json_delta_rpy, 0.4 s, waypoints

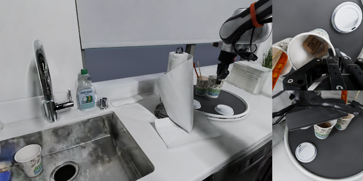R 655 -132 166, 11 -2 -99, -80 60 -10, 6. Camera 123 563 437, 84 -35 -41, -37 -93 3

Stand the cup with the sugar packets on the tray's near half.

{"arm": {"position": {"x": 2.9, "y": -64.0, "z": -10.6}, "rotation": {"roll": -0.9, "pitch": -0.8, "yaw": -14.8}, "grip": 0.01}}
